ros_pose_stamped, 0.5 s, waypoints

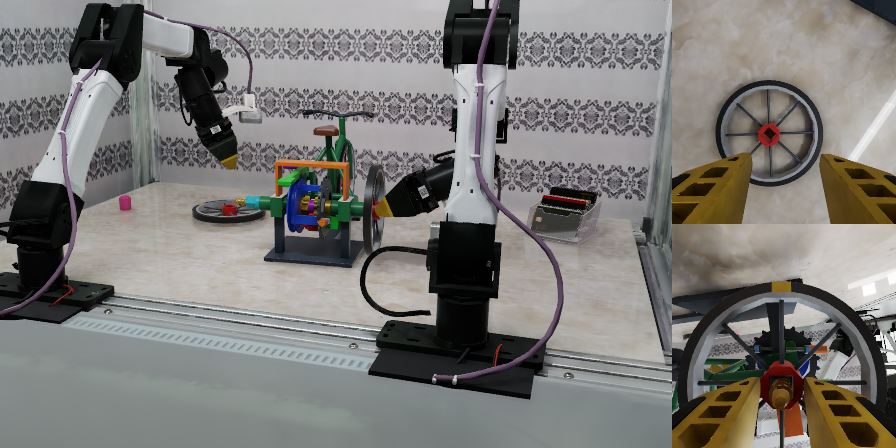R 299 -129 97, -14 88 -45, -99 -9 14, 29. L 485 233 118, 20 -33 -92, -84 -54 1, 44. Camera -865 -412 398, 92 29 -27, 30 -95 1
right_pose: {position: {x: 0.2988, y: -0.1293, z: 0.0965}, orientation: {x: -0.602, y: 0.603, z: 0.425, w: 0.305}}
right_gripper: {position: 0.0288}
left_pose: {position: {x: 0.4847, y: 0.2331, z: 0.1177}, orientation: {x: 0.859, y: -0.471, z: 0.173, w: 0.099}}
left_gripper: {position: 0.0443}

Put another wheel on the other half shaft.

right_pose: {position: {x: 0.2979, y: -0.1262, z: 0.0972}, orientation: {x: -0.597, y: 0.598, z: 0.436, w: 0.310}}
right_gripper: {position: 0.0000}
left_pose: {position: {x: 0.4951, y: 0.2623, z: 0.0804}, orientation: {x: 0.872, y: -0.455, z: 0.159, w: 0.080}}
left_gripper: {position: 0.0453}
